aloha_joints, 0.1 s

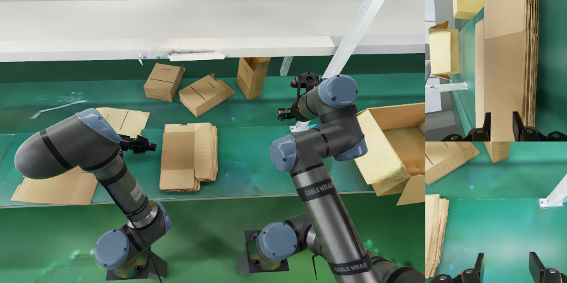R joints -73 -53 -112 -78 83 15, 369 -345 426, 46 1 -89, -1 -100 -1, 52. L joints -54 -114 -114 -99 41 -116, 472 211 93, 0 -93 -36, 0 36 -93, 26. Camera -143 -39 1076, 54 -4 -84, -5 -100 1
[-0.939, -1.996, -1.992, -1.723, 0.719, -2.029, 0.30, -1.278, -0.932, -1.947, -1.367, 1.442, 0.268, 0.60]

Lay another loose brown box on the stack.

[-0.930, -1.983, -1.979, -1.750, 0.728, -2.020, 0.30, -1.278, -0.932, -1.947, -1.367, 1.442, 0.268, 0.60]
